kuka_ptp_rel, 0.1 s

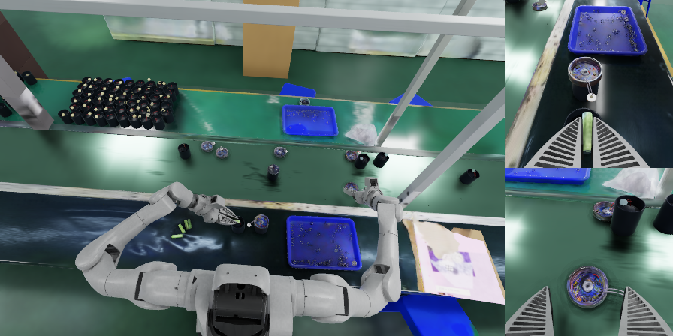R joints -63 -51 8 -85 28 -55 27, 606 -531 45, 65 6 -75, 10 -100 1, 97. L joints 61 67 22 -129 -27 38 -58, 372 68 102, 3 -67 -74, -100 -6 1, 12. Camera -129 -20 1301, 55 2 -83, 6 -100 2

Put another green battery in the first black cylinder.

R: PTP_REL {A1 1.35, A2 0.63, A3 -1.32, A4 2.28, A5 -0.63, A6 1.69, A7 0.37}
R: GRIP(86.7)
L: PTP_REL {A1 -0.23, A2 -0.58, A3 0.73, A4 0.22, A5 0.55, A6 -0.07, A7 0.20}
L: GRIP(6.7)
